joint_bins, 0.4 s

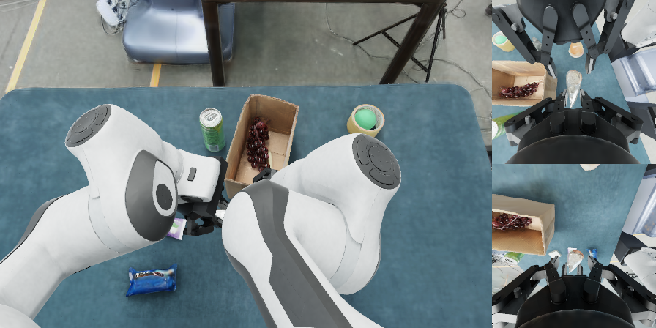R joints -1 -12 24 -144 42 137 39, 416 -5 236, 2 42 -91, -100 3 0, 61. L joints 30 -12 -45 -142 -44 127 68, 421 50 221, -7 -43 -90, -99 15 1, 27. Camera 255 -7 871, 39 2 -92, 6 -100 0

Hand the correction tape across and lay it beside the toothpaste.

120 125 135 116 87 135 149 255 139 125 140 126 134 118 144 1
